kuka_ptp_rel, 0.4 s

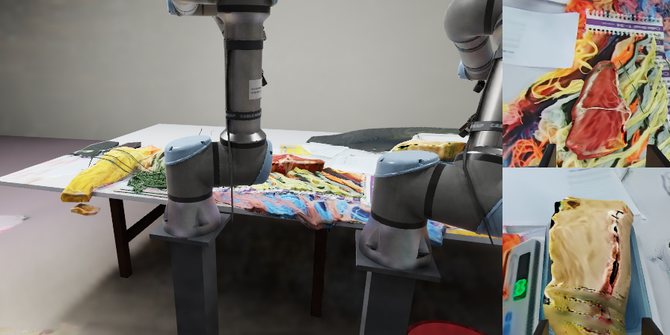R joints -116 -122 -78 -75 126 -103, 613 -528 175, 19 56 -81, 96 -28 4, 72. L joints -66 -84 -95 -104 62 117, 463 174 343, -1 -51 -86, -100 -1 1, 71. Camera -728 -120 425, 92 26 -31, 27 -96 0

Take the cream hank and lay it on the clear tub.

R: PTP_REL {A1 -0.04, A2 0.03, A3 0.16, A4 -0.16, A5 -0.02, A6 -0.05}
R: GRIP(71.8)
L: GRIP(71.7)
